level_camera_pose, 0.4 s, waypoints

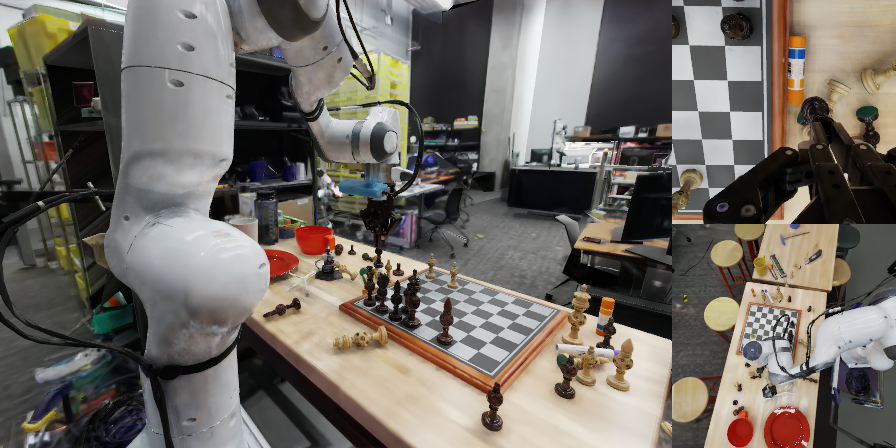R 116 262 841, 0 100 1, -66 -1 75, 9. Camera 391, 0 24 97, 100 0 0
R529566460500600501434499575009

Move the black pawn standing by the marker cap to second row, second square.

R533543427499600500435499576000
